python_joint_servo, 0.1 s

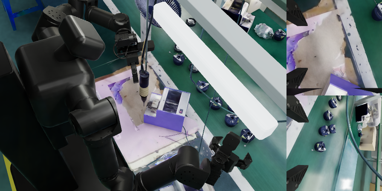R joints 2 -24 -34 -120 9 57 68, 489 -440 159, 75 32 -57, 40 -92 0, 108. L joints -56 54 -67 -121 153 47 89, 328 128 87, 7 -3 -100, -34 -94 0, 108. Camera -82 -717 1238, 28 51 -82, 88 -48 0
right.servo_j([0.028, -0.418, -0.592, -2.094, 0.165, 0.991, 1.194])
right.gripper.move(0.108)
left.servo_j([-0.986, 0.942, -1.171, -2.109, 2.664, 0.819, 1.553])
left.gripper.move(0.108)

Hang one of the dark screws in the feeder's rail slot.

left.gripper.move(0.104)
